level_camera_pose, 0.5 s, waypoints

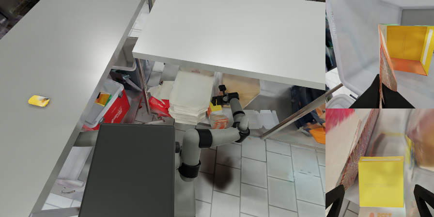R 400 1115 653, -17 89 42, 98 11 16, 89. L -480 944 646, 30 83 47, -35 56 -75, 1. Camera 1449, -2 88 47, 100 2 0
R600779413483589542598511516089 L380736412530583547465556425001

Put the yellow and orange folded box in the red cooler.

R600779413483589542598511516090 L383761421523592532460539417000
